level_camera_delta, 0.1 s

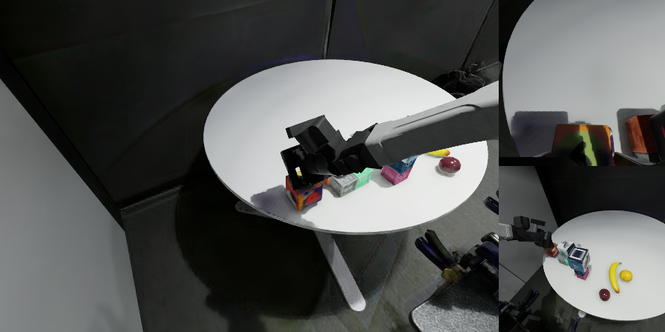R 100 558 485, -28 68 68, 92 -1 39, 74. Camera 654, -6 72 70, 100 9 0

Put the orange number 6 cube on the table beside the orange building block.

R499498500500500501501
